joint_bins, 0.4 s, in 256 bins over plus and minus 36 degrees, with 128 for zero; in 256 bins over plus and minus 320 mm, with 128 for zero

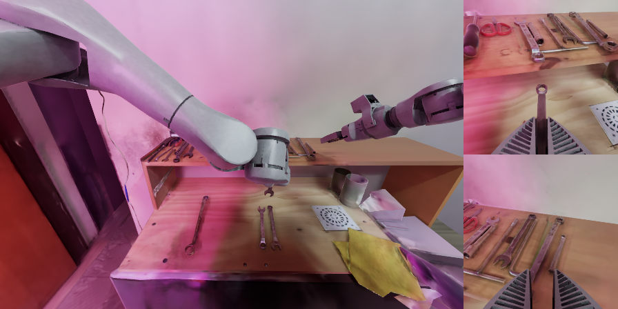R joints -6 -65 -4 -102 82 -77 -8, 701 -358 376, 81 22 -55, 26 -96 -1, 27. L joints -78 15 122 -131 -153 -27 59, 559 -112 289, 76 -23 -61, -25 -97 5, 11. Base. Camera 47 18 611, 91 1 -41, 1 -100 -1

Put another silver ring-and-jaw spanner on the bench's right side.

128 128 128 128 128 128 128 58 198 58 201 197 123 56 101 0 128 128 128
